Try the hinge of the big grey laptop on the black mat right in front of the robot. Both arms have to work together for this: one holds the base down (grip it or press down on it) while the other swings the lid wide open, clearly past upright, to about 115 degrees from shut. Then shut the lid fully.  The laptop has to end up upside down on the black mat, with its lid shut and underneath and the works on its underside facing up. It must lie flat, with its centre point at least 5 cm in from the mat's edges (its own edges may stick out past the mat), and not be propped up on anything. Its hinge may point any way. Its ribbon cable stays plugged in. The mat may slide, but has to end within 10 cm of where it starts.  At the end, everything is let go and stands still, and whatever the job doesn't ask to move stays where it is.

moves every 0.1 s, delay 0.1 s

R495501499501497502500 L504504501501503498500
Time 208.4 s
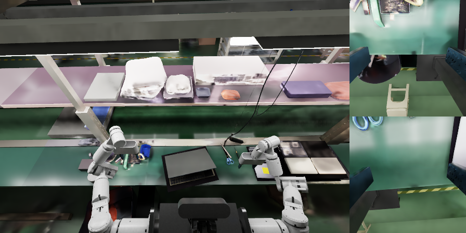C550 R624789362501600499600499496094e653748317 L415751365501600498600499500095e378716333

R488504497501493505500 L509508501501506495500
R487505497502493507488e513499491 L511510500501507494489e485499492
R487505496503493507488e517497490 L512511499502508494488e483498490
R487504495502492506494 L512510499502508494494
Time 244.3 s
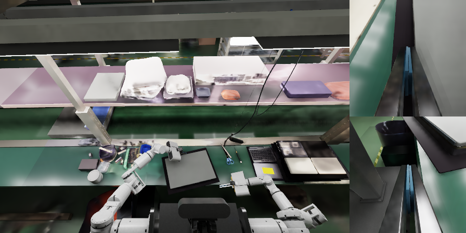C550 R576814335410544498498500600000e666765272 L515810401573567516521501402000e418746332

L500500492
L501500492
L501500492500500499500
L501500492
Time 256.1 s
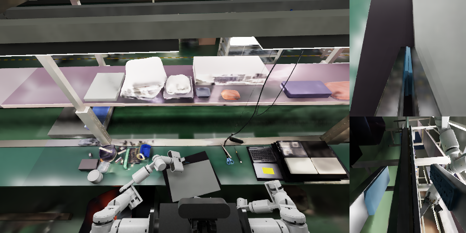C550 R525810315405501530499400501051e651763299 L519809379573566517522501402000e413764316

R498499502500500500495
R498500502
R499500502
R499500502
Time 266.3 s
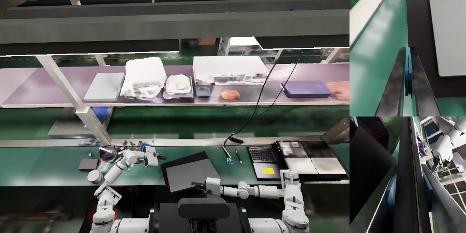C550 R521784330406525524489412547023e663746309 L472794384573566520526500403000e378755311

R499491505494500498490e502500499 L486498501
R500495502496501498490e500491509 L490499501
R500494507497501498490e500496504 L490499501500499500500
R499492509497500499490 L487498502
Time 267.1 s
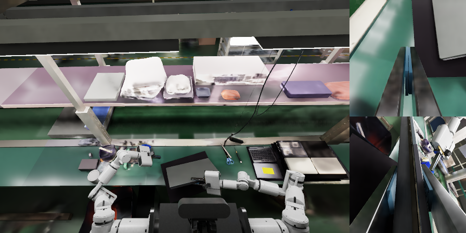C550 R520778335407532520486421560022e662747309 L461792384573565521528500404000e372753308

R499494505496500499490 L490499501499499500500
R499494505496500499490 L489499502
R498493507495500499490 L487498502
R498493508494500499490 L486497501500499500500
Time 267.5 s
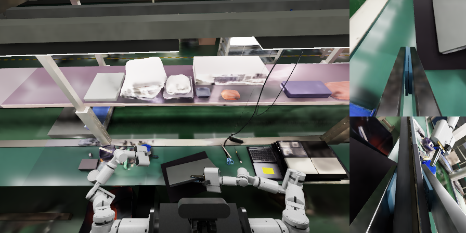C550 R519775338408534518485426565022e661745312 L456791385573565521528500404000e369751307

R498492508494500499490e497484515 L486497501
R498492508495500499490e497483515 L486498502
R498493508495500499490 L486498502500499500500
R499495505496500499490 L490499501e491494496
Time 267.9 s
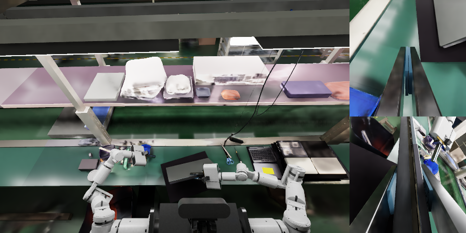C550 R519772341408537515484432571022e660740317 L450790385573565522529500404000e366750306

R498494507495500499490 L492499501
R498492510493500499490 L492499501
R498492511493500499490 L492499501500499500500
R497492511493501498490e493488512 L492498501
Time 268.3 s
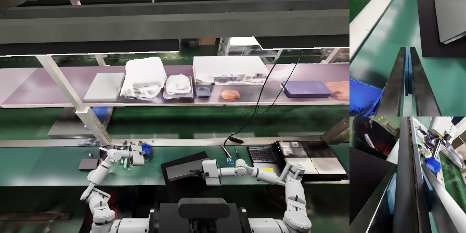C550 R518769345409540511482438576022e658737320 L446789385573565522530500404000e364748305

R497492511493501498490e493487512 L491498501
R498495507496500499490 L494499501
R498495507496500500490
R498494511494500499490
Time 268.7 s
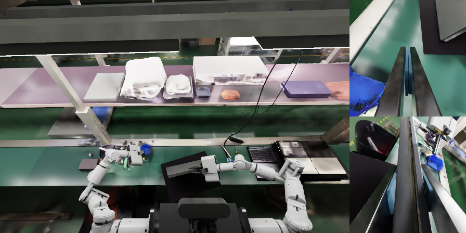C550 R517766349410543508481445582022e655733324 L444789385573565523530500405000e363747304

R497494512493500498490
R497493512493500499490
R497493512493500499490
R498496507496500499490
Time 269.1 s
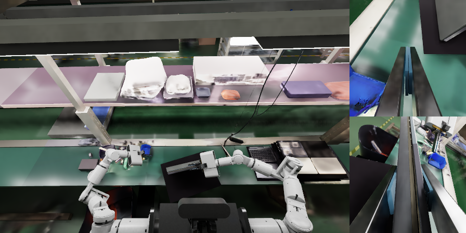C550 R516764354411545503480454587022e652731327 L444789385573565523530500405000e363747304

R498496507496500499490
R497495511494500499490
R497494512493501499490
R497494513493501499490
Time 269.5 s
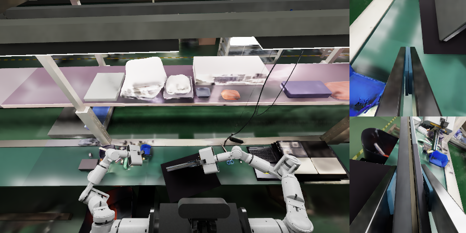C550 R515762358412547500479462590022e648730330 L444789385572565523530500405000e363747304

R497494513493500499490
R497494511494500499490
R497494510495500499490
R497494509496500499490
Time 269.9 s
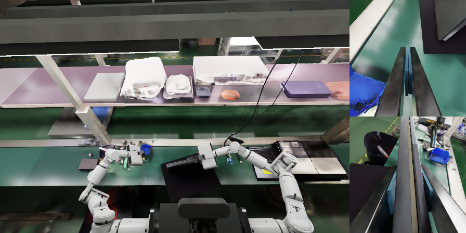C550 R515760363413549496479471593022e643728332 L444789385572565523530500405000e363747304

R498494508496500499490
R498494507496500500490
R497494506497501500490
R498496503
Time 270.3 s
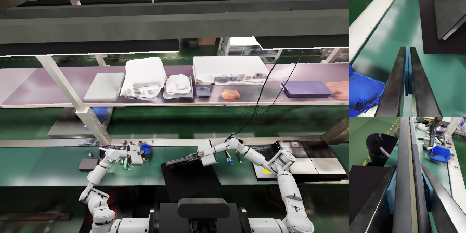C550 R514759366414550493479477595022e640726334 L444789385572565523530500405000e363747304

R499495503499500500490
R499494503498500500490
R498494503
R498494503498500500490
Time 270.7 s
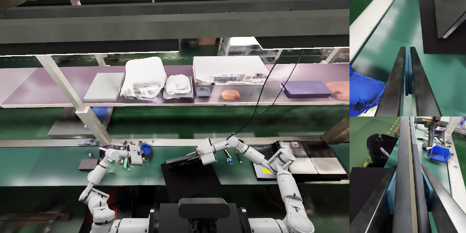C550 R514757367414550492479479595022e639725335 L444789385572565523530500405000e363747304

R499494503
R499495502
R498496502498500500490
R498496502
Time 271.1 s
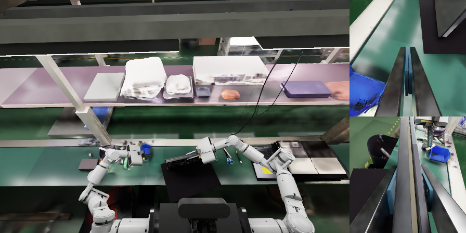C550 R514756369414551491479480596022e637723336 L444789385572565523530500405000e363747304

R498495502
R499495502
R499496501 Le496496499
R499497500 Le496496499
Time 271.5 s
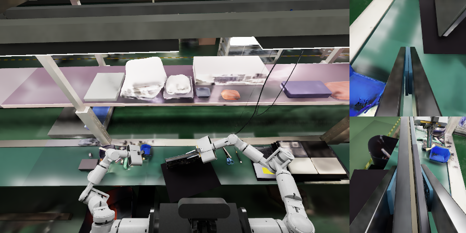C550 R513755369414551491479481596022e636723337 L444789385572565523530500405000e363747304

R499497500
R499496501499500500490
R499495501
R499495501
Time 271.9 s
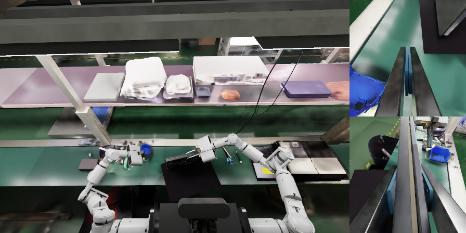C550 R513754369415551490478482596022e636722337 L444789385572565523530500405000e362746304

R499496501
R499496500499501501490
R499496500
R500496501
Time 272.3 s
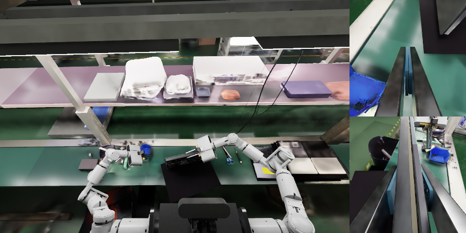C550 R513753369414551490479482596022e636722337 L444789385572565523530500405000e362746304

R500497501
R499498501
R499498500
R499498500
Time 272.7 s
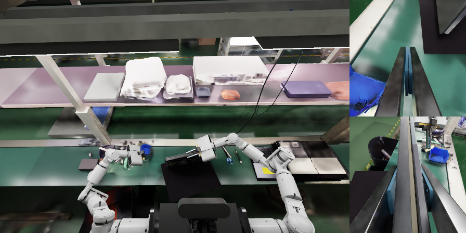C550 R513753370414550490479482596022e636721337 L444789385572565523530500405000e362746304

hold
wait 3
R498500499499502499490
R496499498498505499490
R493500497497509499490
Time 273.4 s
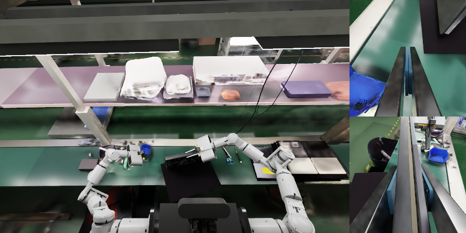C550 R512752369414551492482484597022e636721337 L444789385572565523530500405000e362746304

R491501497497513499490
R490500496497515499490
R490499495496516499490
R489499495497516500490
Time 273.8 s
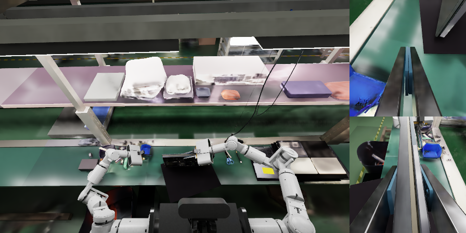C550 R508752368415552507502491600022e639716337 L444789385572565523530500405000e362746304

R489499496497516500490
R489499496498516501490e490476506
R488499496498515501490e485486505
R487498495499515502490
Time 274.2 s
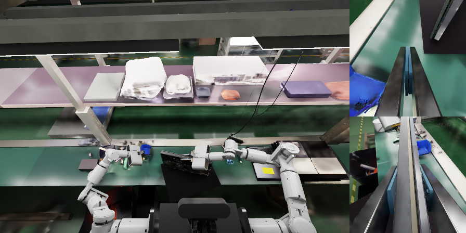C550 R503752366418552525528498596022e637706339 L444789385572565523530500405000e362746304

R488498496498516502490
R488499496498516501490
R488500495498516501490
R488500495498516502490
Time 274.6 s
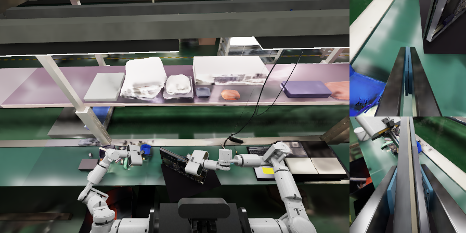C550 R498752364426552542551502586022e626709341 L444789385572565523530500405000e362746304

R488499495498516502490
R487499495498516502490
R487500495498516502490
R488500495498516503490
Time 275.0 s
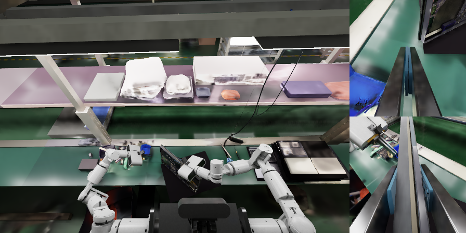C550 R493752361437552558570507571022e607716341 L444789385572565523530500405000e362746304

R488499494499516504490e453504489
R489500495499515504490e457503488
R490500496499514503490
R495502498500509503490
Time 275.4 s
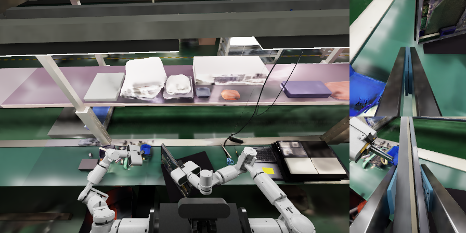C550 R489752359450551570584512552022e590718336 L444789385572565523530500405000e362746304

R498504499500505503490
R502507502499503502490
R504507503499501503490
R506507505499500504490
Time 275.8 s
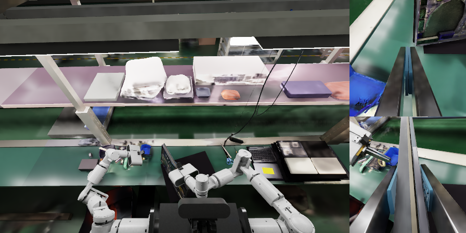C550 R488755358452550572587516547022e585721334 L444789385572565523530500405000e362746304

R507507506499501504490
R510506507498501505490
R511504507497501506490
R513504508497501506490
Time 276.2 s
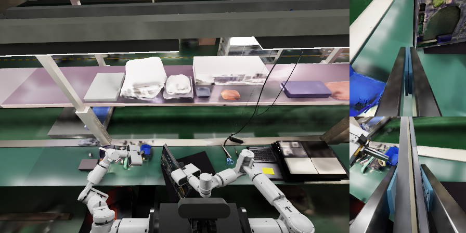C550 R491758360449549571586522546022e592725335 L444789385572565523530500405000e362746304

R512504508497501506490
R512504508497501507490
R512504508497501507490
R513504508497501506490
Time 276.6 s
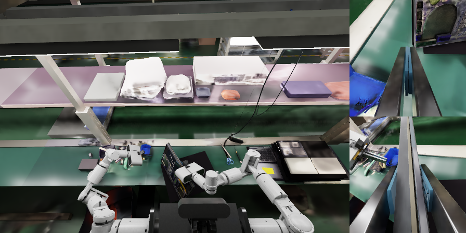C550 R496759363445548569584532545022e602728336 L444789385572565523530500405000e362746304

R513504508497501506490
R512505508497501507490
R508503506498501504490e515495503
R508504505498501504490e514493503
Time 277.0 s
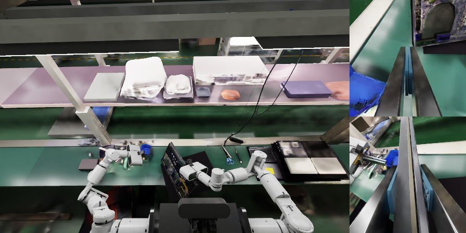C550 R501761365441546567580541543022e612731336 L444789385572565523530500405000e362746304

R510505507497501506490
R512506508496501507490
R513506508496501507490
R513507507497501506490
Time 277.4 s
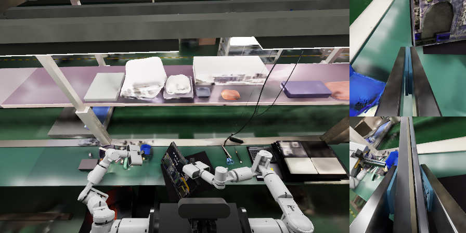C550 R504763368438544565577549541022e619731336 L444789385572565523530500405000e362746304

R512507506497501506490e522500497
R512508507496501506490e522498497
R512508507497500506490
R511508507497500507490
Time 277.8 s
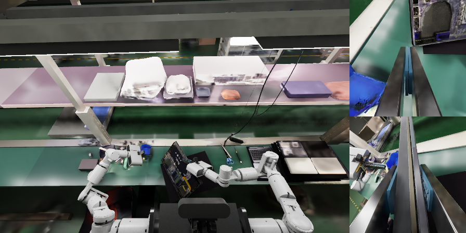C550 R509766370434541563572557539022e629732335 L444789385572565523530500405000e362746304

R512508507496501506490
R511509506496501506490
R510509506497501506490
R511510506497501506490e518503492
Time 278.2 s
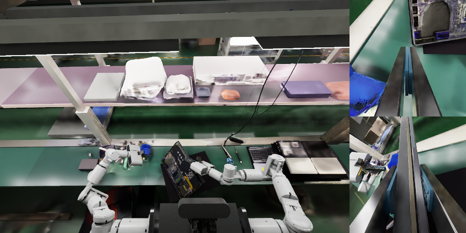C550 R513769372430538561566566536022e638735331 L444789385572565523530500405000e362746304

R511510506496500506490e517502493
R510510506496500506490
R510511505496500505514
R510512504496499504500
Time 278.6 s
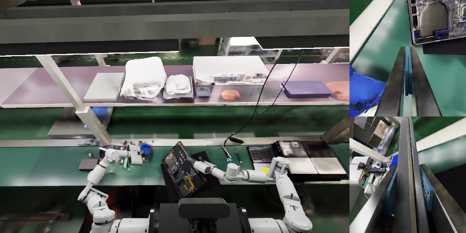C550 R517773374427534559560573533024e644737327 L444789385572565523530500405000e362746304

R509511503497498503496
R510511503497498503486
R508510503497499502493
R507511502496498500521
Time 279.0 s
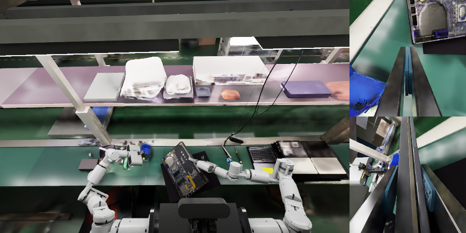C550 R521777376424533555556577530025e650737325 L444789385572565523530500405000e362746304

R507512501496495499521
R508513502496495498511
R508513502496495498500
R507512501496495498515
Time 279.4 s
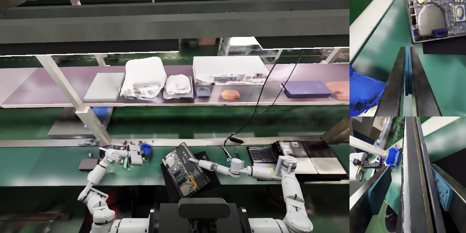C550 R524782377421538548555579529046e652730327 L444789385572565523530500405000e362746304

R507512501496495498515
R506513501496494498507
R506513501497494498500
R505513500497495498511
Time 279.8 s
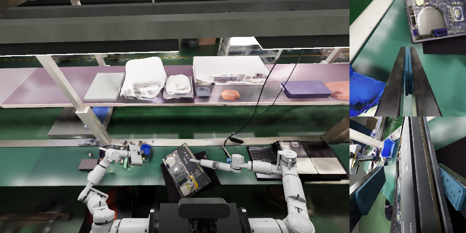C550 R526787377418542539554579529061e651719332 L444789385572565523530500405000e362746304

R504512499497495498511
R504512500497496498500
R503511500497497498500
R503509499498496498500
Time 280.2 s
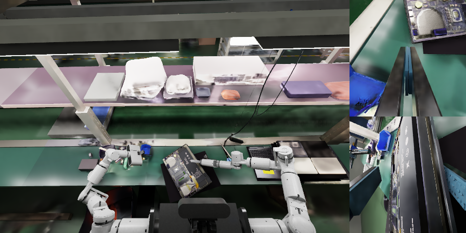C550 R528792377417546531554579529073e647713335 L444789385572565523530500405000e362746304

R503507499499497499500
R502507500499498499500
R502508500498498499500
R502507499498498499500
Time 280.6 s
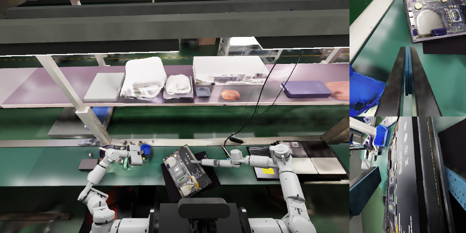C550 R529795377416548527554579529073e644710337 L444789385572565523530500405000e362746304

R502506499
R502506500499498499500
R502506500
R501505500499499499500
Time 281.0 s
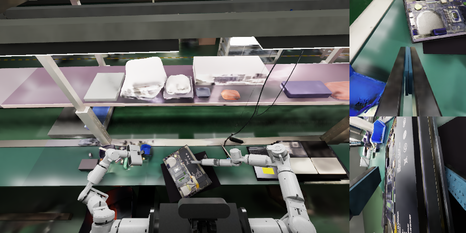C550 R529797377416549524554579529073e641709338 L444789385572565523530500405000e362746304

R501505499
R502504499499499499500
R502504500
R501504500500499499500
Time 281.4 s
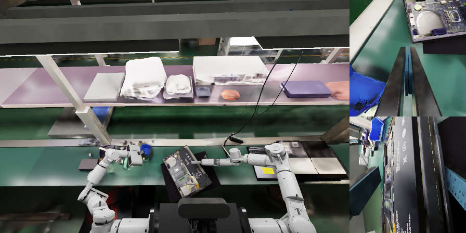C550 R529798377416550522554579529073e640708339 L444789385572565523530500405000e362746304

R501504500499499499500
R501503499
R501502500
R502503500500499500500
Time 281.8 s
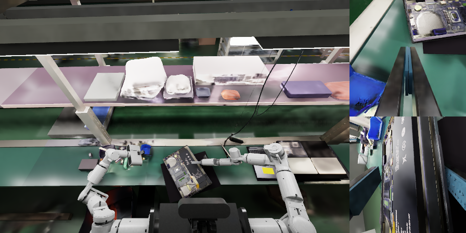C550 R530799377416551521555579529073e639708339 L444789385572565523530500405000e362746304

R502504500
R501504500499499499500
R502504499
R501504499
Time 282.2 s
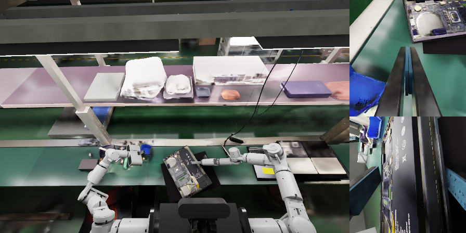C550 R530800376416551519554579529073e638708339 L444789385572565523530500405000e362746304

R501504500
R502503500499499499500
R502503500
R501502500
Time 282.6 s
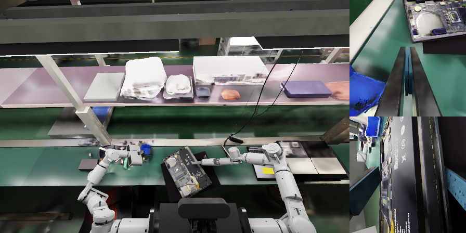C550 R530801376416552518555579529073e637708339 L444789385572565523530500405000e362746304

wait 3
R502501501
R503501501
R504501502
R505500503
